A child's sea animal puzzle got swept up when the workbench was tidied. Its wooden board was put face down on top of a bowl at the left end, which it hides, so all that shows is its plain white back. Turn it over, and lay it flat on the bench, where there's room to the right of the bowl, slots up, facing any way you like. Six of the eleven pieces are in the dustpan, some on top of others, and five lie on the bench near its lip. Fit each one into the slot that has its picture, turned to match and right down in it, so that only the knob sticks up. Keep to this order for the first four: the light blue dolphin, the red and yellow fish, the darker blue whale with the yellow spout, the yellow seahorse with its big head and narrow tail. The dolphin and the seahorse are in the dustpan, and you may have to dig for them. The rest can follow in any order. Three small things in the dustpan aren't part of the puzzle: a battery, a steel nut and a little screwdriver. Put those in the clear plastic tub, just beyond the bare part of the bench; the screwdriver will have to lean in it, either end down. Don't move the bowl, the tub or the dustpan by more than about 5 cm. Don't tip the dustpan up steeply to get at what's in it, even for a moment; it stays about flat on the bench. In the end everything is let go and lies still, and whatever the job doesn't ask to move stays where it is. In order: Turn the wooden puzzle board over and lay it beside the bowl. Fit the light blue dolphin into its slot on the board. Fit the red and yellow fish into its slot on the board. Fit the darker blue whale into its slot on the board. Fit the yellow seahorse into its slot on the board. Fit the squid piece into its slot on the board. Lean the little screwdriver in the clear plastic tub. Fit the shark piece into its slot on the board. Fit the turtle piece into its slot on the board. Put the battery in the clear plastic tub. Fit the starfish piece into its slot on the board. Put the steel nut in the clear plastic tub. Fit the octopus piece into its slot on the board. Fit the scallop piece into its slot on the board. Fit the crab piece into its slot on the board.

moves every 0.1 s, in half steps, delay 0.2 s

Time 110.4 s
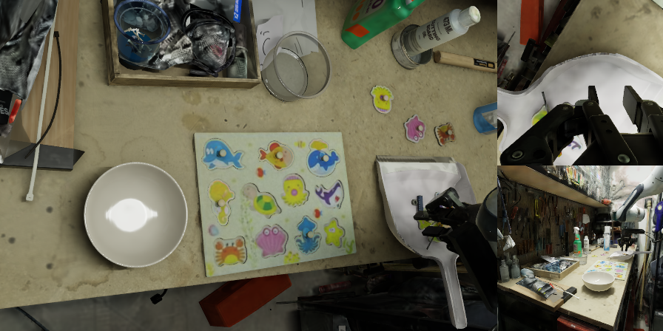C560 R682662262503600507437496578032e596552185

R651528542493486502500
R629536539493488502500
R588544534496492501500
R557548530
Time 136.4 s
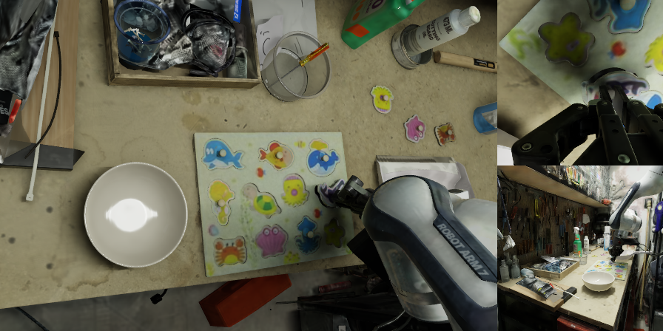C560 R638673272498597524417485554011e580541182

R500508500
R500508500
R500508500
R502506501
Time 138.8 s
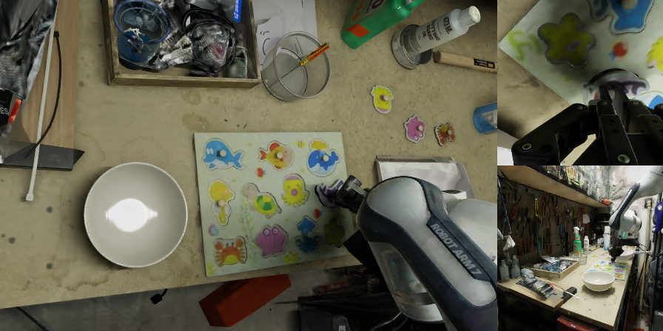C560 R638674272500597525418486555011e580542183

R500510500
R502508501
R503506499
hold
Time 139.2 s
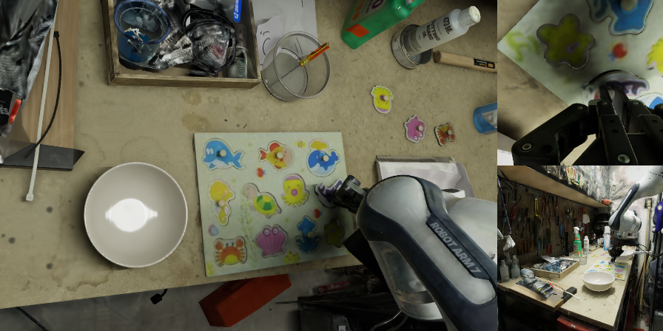C560 R637675273499597524418486555011e581542183

R503500497
R505498493
R507498492
R510498489
R511498487501500503490
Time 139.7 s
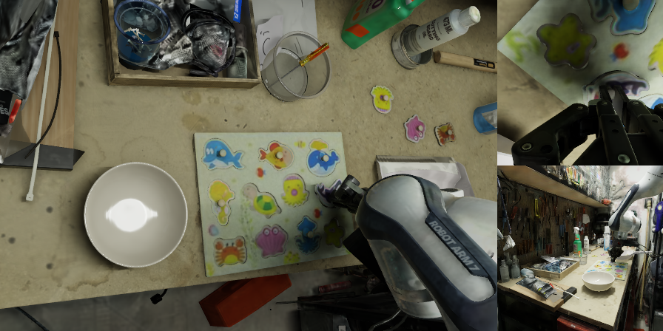C560 R638675272499597524418486555011e581542184

R509498486
R509498486
R507498488
R507498488
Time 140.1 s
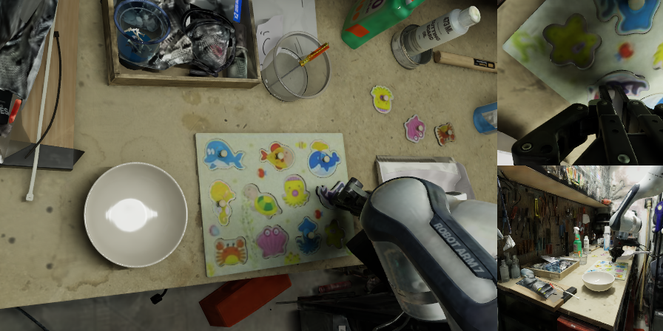C560 R639675271499597523419486556011e581542183

R505498487
R505498487
R504498489502498501521
R502498488502498501521
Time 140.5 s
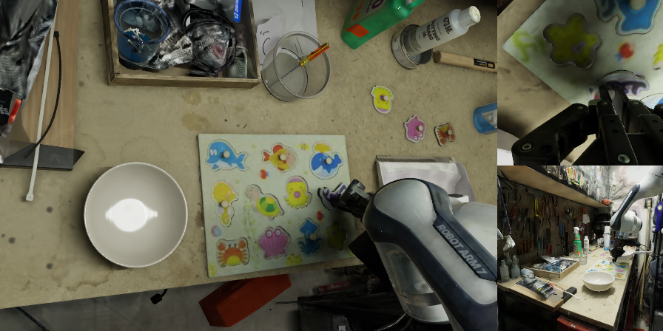C560 R640675271499597523419486556011e582542183

R502496490502498501521
R499492491502498501512
R496478492
R496462492
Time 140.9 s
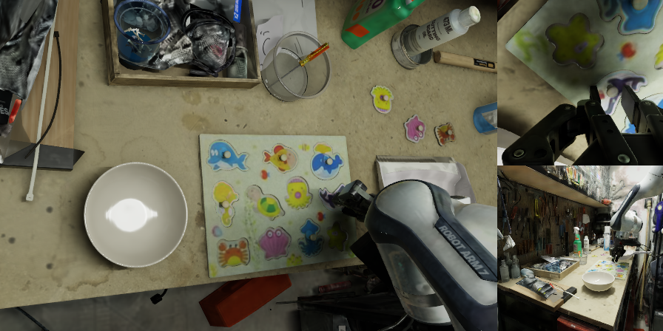C560 R641675270499597523419486557033e582542183

R509438493
R521416490
R554418486498522506500
R582428481493548512500
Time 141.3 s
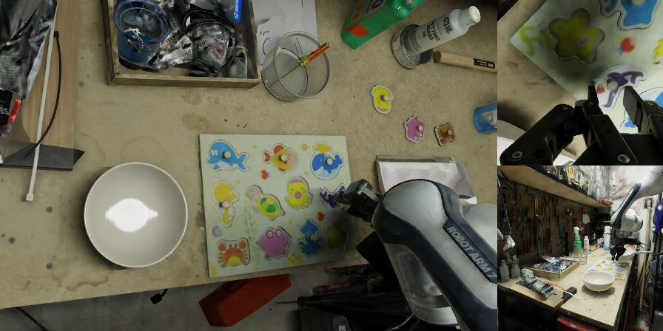C560 R643670270499597524419485556033e582541181

R594450481490568516500
R599468485489580517500
R595484492487586517500
R590494499486588516500
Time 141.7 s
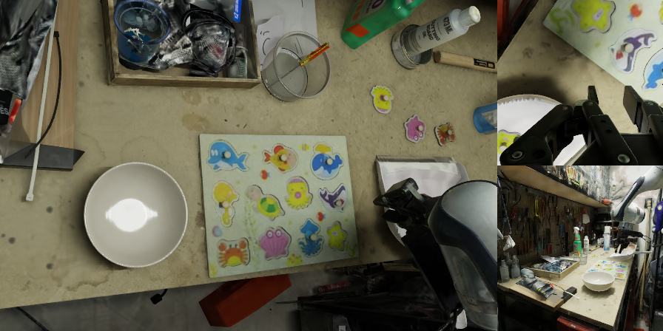C560 R656660267499598521440483578033e583541180

R586500504486590514500
R585500508484590513500
R583500507485592512500
R585500506486592510500
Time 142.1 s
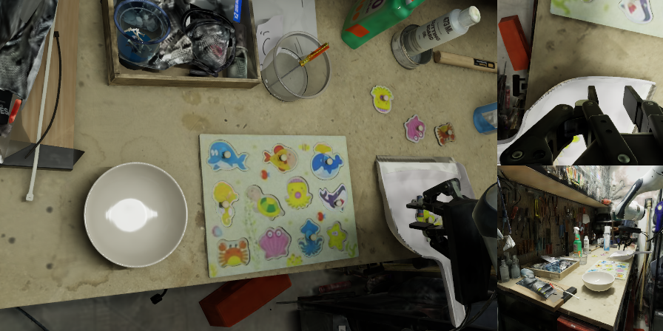C560 R669658264499599515483485597033e587545184

R588500505486592508500
R590500503485592507500
R594500505485590505500
R597500508488590504500
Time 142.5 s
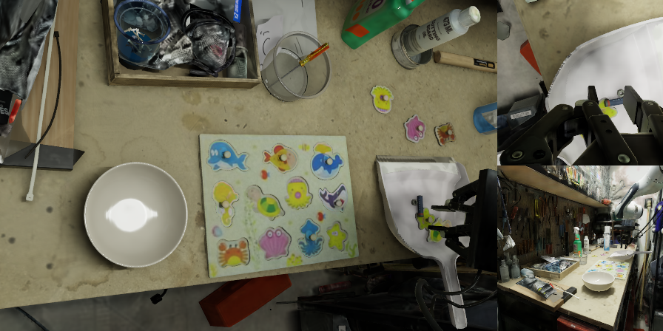C560 R682657263499600508531493595033e591552190

R597502510490580503500
R593504513492572504500
R582506513497552503500
R573506516501536503500
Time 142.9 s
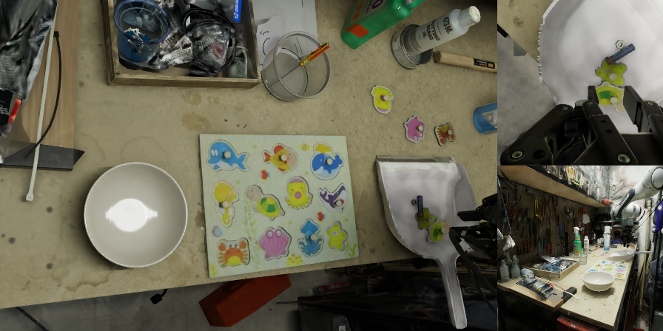C560 R695656261501600499568500573033e597561195

R549506518503520503500
R527506519505512504500
R512504519505506504500
R502502518507504505500
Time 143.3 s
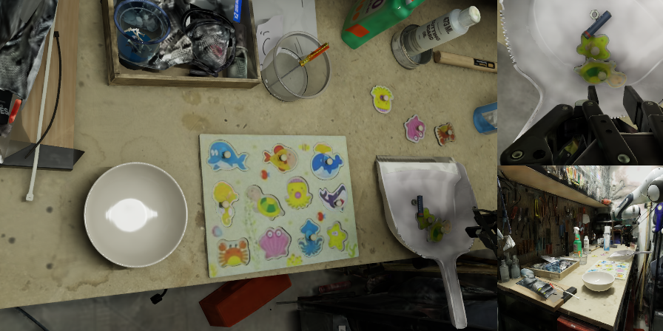C560 R704656260502600497578501563033e603569198

R500500517507502505500
R499500515507502505500
R501500509505502504500
R501502504
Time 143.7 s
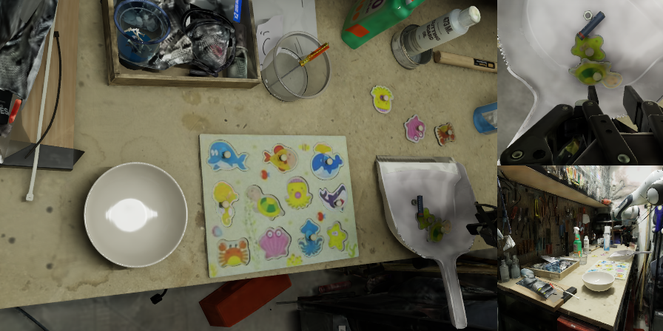C560 R704656262501600498579501562033e604571198

hold
hold
hold
hold
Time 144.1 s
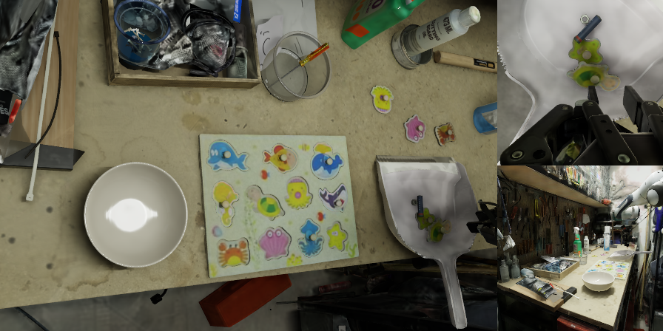C560 R705656262500600499579501561033e605572198

hold
R498522493501498503512
R498546487501496504512
R501566481500494506509
R501574479500494506500
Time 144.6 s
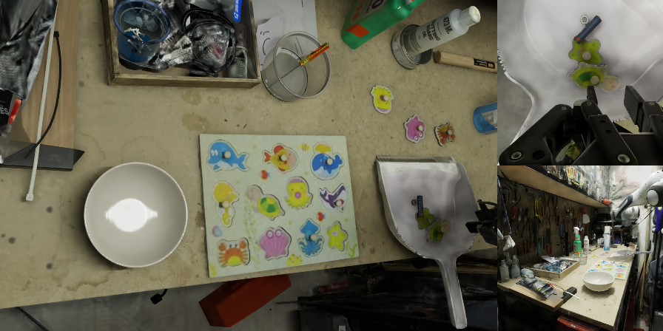C560 R705658262499600499579501561044e605573198

R502558484501494503500
R503546491502494501500
R502536494503494499500
R501524498504494499500
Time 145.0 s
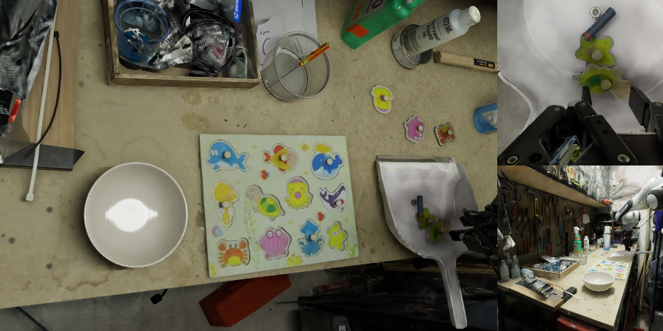C560 R705668259495600497578505562044e607576199

R501522498505496498500
R501522498505496498500
R501524498
R499526497
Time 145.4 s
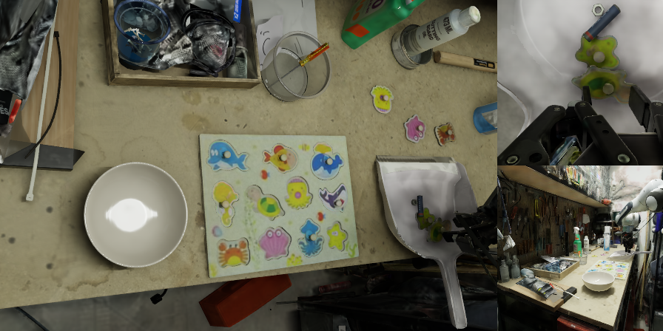C560 R705671259495600497578505562044e608577199

R501520498
R501518498
R503518499
R503516499
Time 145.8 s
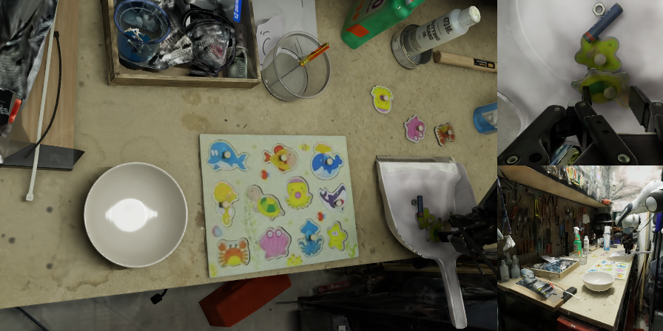C560 R705674259495600497578506562044e608578199

R503516499
R502514501
R502512501
R502508501
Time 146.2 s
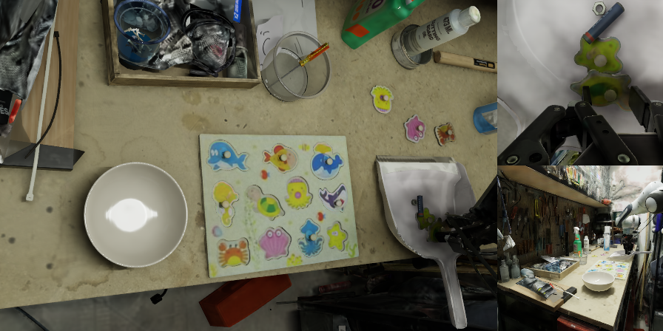C560 R705675259495600498578506562044e608579200

R502506501
R503504499
R501504498
R499502497
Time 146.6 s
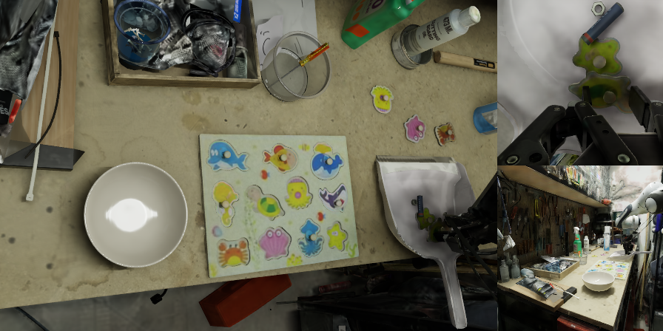C560 R705676259496600498577504563044e608579200

R496500499
R496496499
R494494498
R494494498
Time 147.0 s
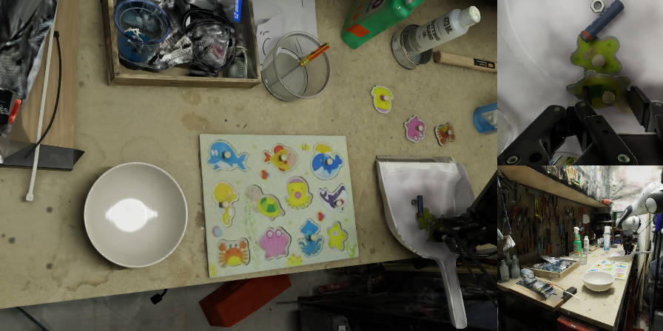C560 R706677259496600499577504564044e608579200

R496494499
R498496499
hold
hold
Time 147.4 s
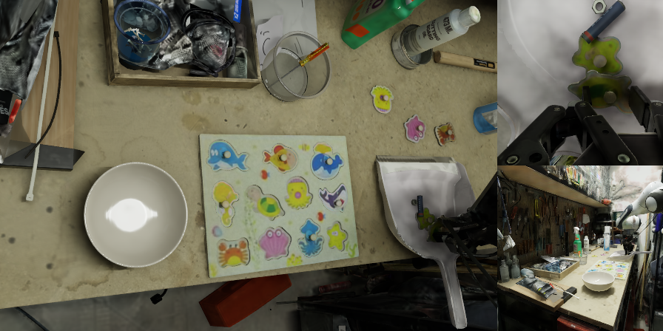C560 R705676259496600499577503564044e608578199

hold
hold
R500500500498500499460
R500500500498500499460
R500500500498500499460
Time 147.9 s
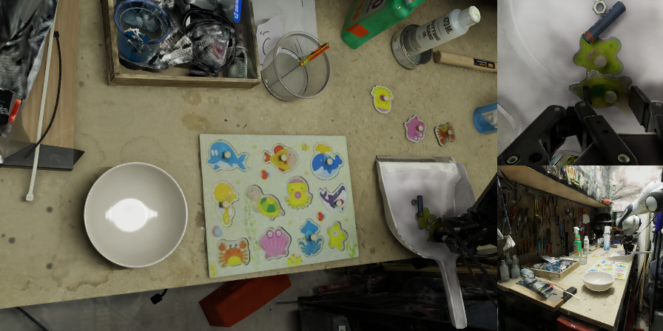C560 R705676259496600499577504564041e608578199

R500500500498500499469
R500500500498500499478
R500500500498500499488
R500500500498500499489
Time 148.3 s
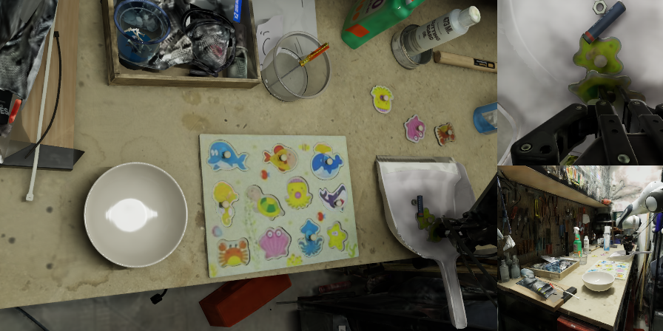C560 R705676259496600499577504564012e608578199

R500500500498500499489
R500500500498500499489
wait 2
R503500497
R503500497
R501482496
R501464496
R478442501500492500490
R454424502499482502490
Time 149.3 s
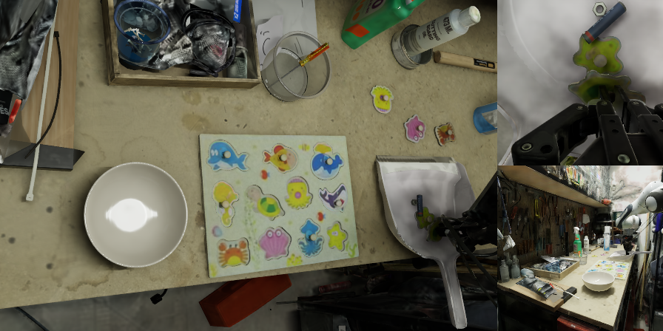C560 R705675259496600499577503564012e607577199

R409428505501462504490
R371438502502444507490
R347458499504430508490
R339472496508420507490
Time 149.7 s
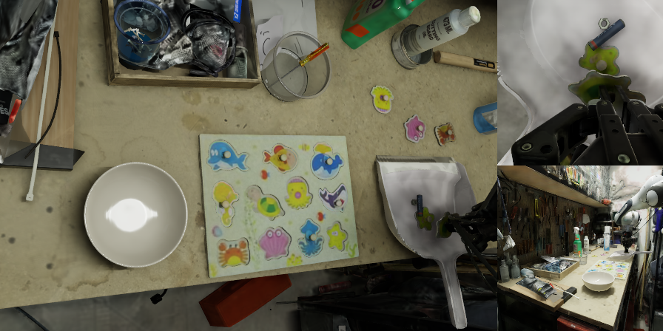C560 R698666262496600498567504575012e602569198

R342484495510416508490
R348490491511412506490
R355492489512410507490
R361494490513410505490
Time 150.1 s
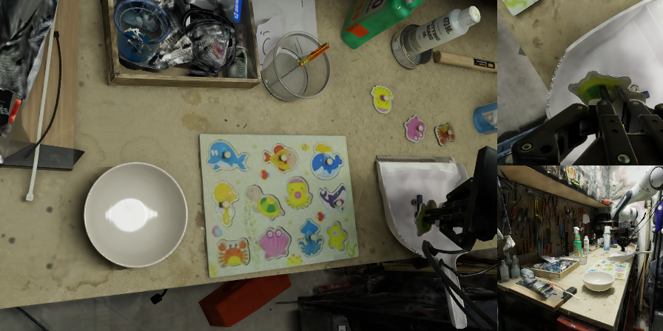C560 R676663265493600498531504595012e592557195

R367494492513410505490
R370494493514408503490
R372494494514408503490
R376496495516408502490
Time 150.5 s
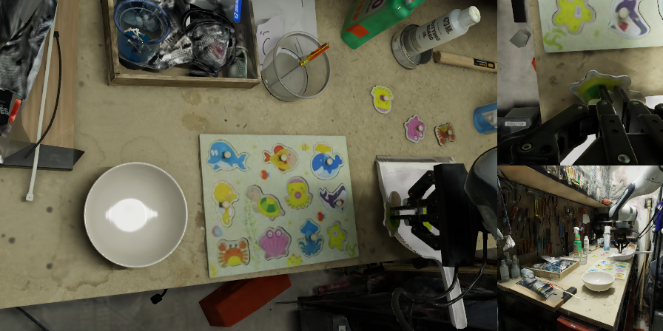C560 R656663266489599499485499599012e585548189

R376498495516410502490
R376498495516410502490
R374500496517412500490
R372502500517414500490
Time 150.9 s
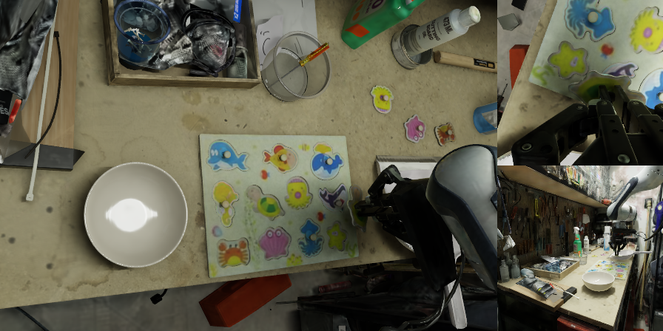C560 R637663267486599500442492581012e579542184

R370506499517418500490
R368510500517422500490
R386518498517436500490
R403524498515448499490
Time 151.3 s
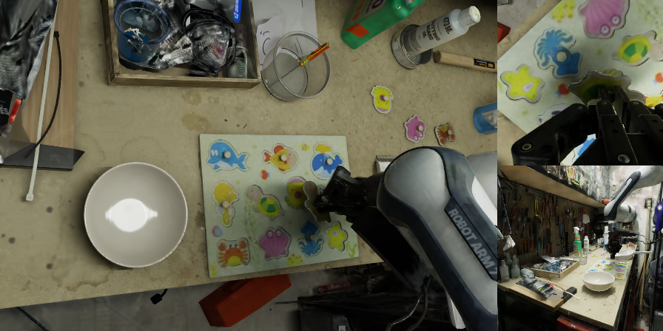C560 R616665268484599500414486549012e575539180

R437532498513464498490
R465536498511476500490
R487524500508488501490
R499514504508494501490
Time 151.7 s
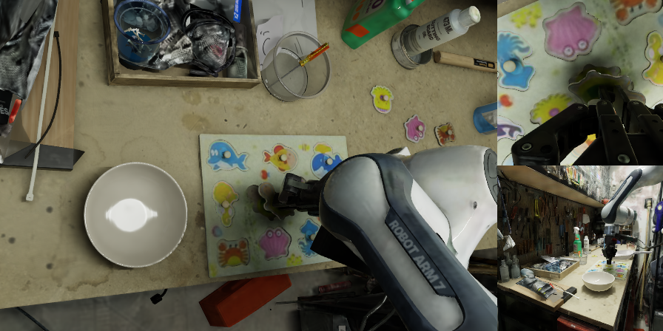C560 R603670268485599500405485527012e572537179

R501506509508498501490
R502504511508500503490
R500502511506502502490
R500502511506502502490
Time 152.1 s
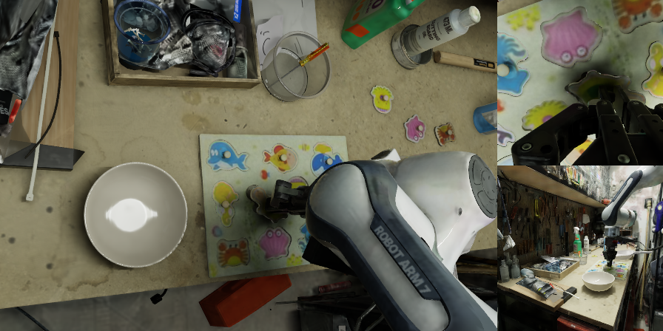C560 R603672267485599500404485524012e571537179

R504502508
R502504505
R501504503
R502502501
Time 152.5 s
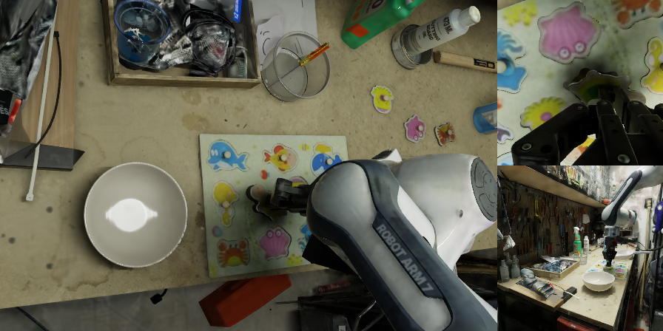C560 R602672268484599503404484524012e571537179

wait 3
R500504500500498500490
R500508500
R500510500
R500512500
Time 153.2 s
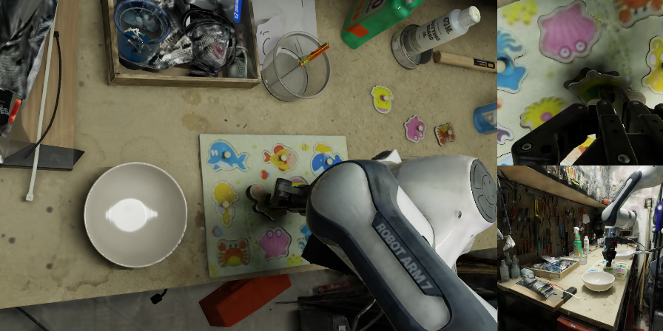C560 R603672268484599503404484524012e572538180

R498510499
R498508499
R497506501
hold
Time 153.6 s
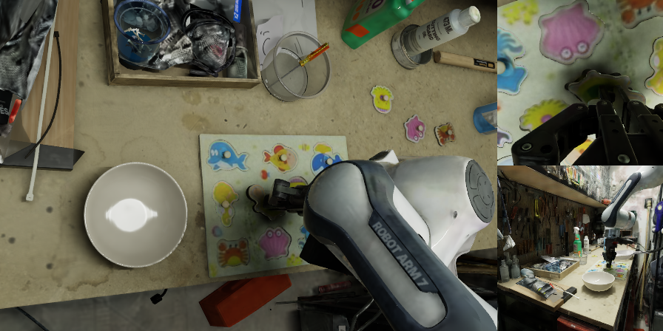C560 R603674268484599503404484524012e572538180

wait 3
R497504501
R499508504
R499506502
R502504501
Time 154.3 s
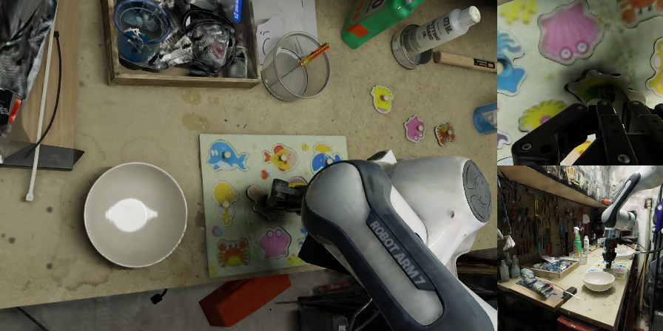C560 R602674268484599503404484524011e572538181

R504502499
R509500499
R511500498
R514500497
R514500497
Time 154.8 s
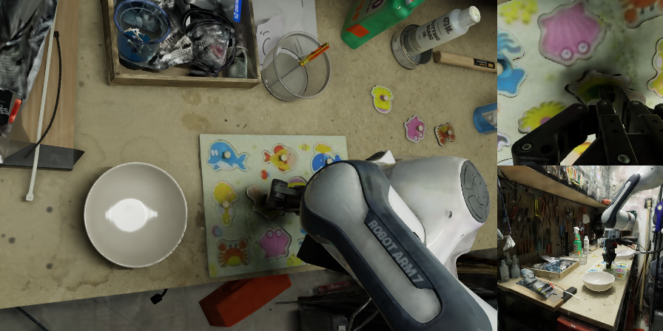C560 R603675268484599503404484524011e572539181

R514500497
R512500496
R512500496
R512500496
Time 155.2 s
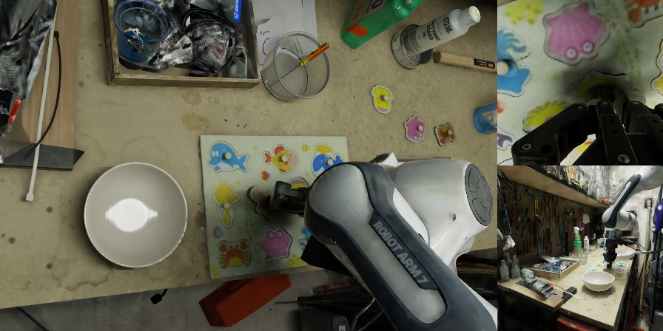C560 R604675268484599503404484524011e573539181

R511500498
R510500497498498499521
R510500497498498499521
R509498499498498499520
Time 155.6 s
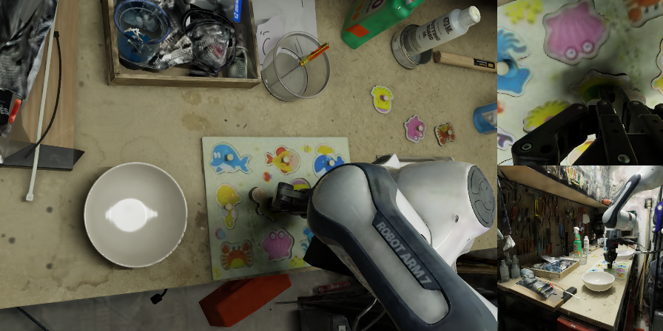C560 R605675267484599503404484523016e573539181

R507494498498500499512
R507480498
R506464500
R523446500
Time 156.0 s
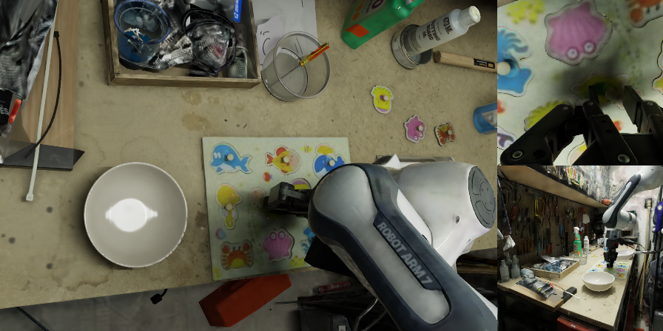C560 R606675267484599503404484523032e573538181

R541432498
R585434495496498499500
R624444494495496496500
R653460494492494493500
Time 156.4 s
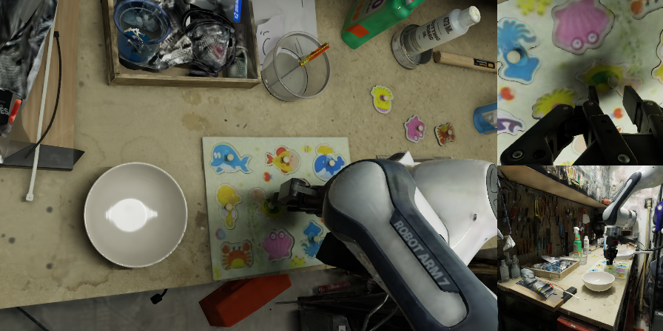C560 R613668269484599505404483524032e574538180

R667476497491494490500
R671490503489494490500
R671500510489494490500
R670506511490492488500
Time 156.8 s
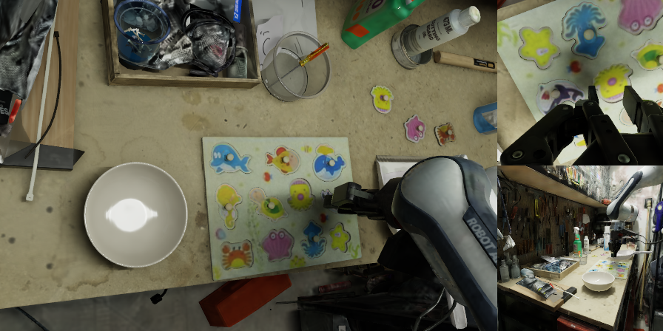C560 R636662268488599505403487523032e580541181

R672508512490492488500
R674508513488492487500
R676508513487492489500
R672512514487494489500
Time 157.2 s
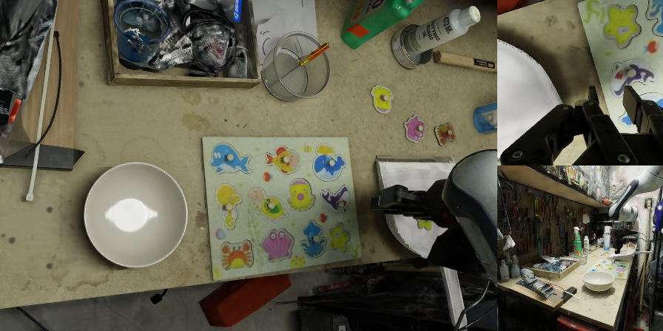C560 R661663269494600504402493520032e589549188

R669516515489494490500
R645526513488494491500
R621532512489496494500
R583538511489496494500
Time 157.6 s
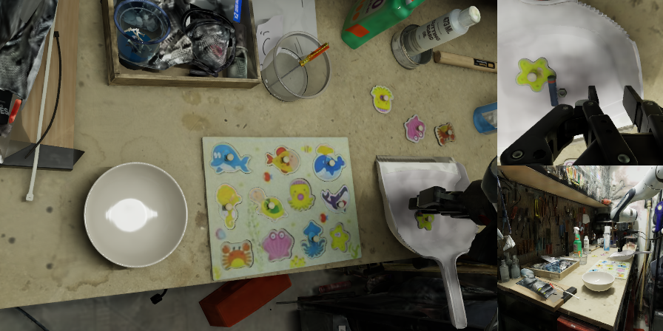C560 R683665269497600502402497519032e598560193

R553542511491496497500
R529534508491496497500
R515526506492498497500
R512516502492498497500
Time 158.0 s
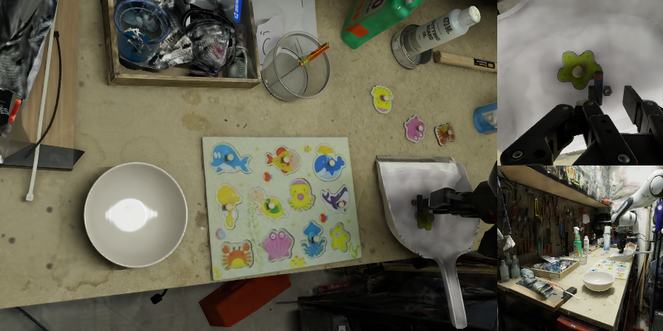C560 R691672270498600501402498518032e603567196

R510512502494498498500
R510510502494498498500
R512512502
R512510502
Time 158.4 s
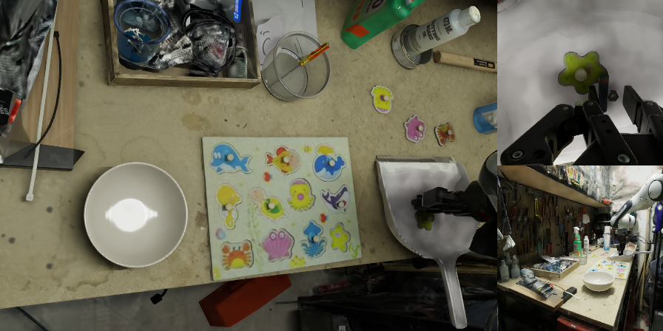C560 R691675270498600500402498518032e605570197

R513508505
R511506504
R511502504
R511500504
